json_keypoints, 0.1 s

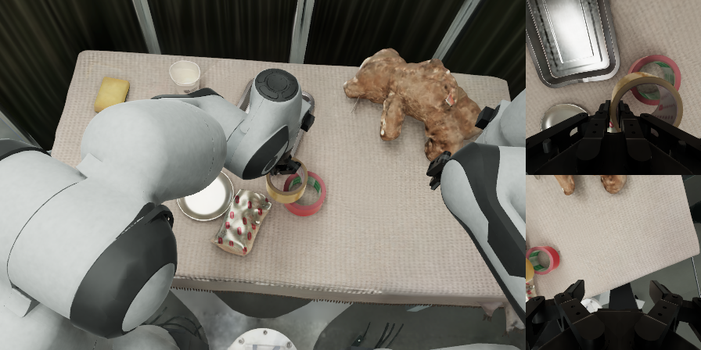R 324 -313 291, 0 0 -100, -35 -94 1, 85. L 417 28 129, 2 -1 -100, -48 -88 0, 11. Camera -5 25 1069, 39 2 -92, 9 -100 2
{"right": {"points": [324.3, -312.3, 410.9, 342.3, -263.7, 290.6, 305.2, -361.8, 291.2]}, "left": {"points": [414.4, 28.6, 248.5, 409.4, 14.4, 128.5, 423.9, 41.2, 128.5]}}

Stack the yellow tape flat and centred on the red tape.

{"right": {"points": [324.1, -312.4, 410.9, 342.3, -263.9, 290.6, 305.2, -362.0, 291.2]}, "left": {"points": [423.2, -18.7, 227.9, 418.0, -28.1, 108.0, 427.4, -10.4, 107.9]}}
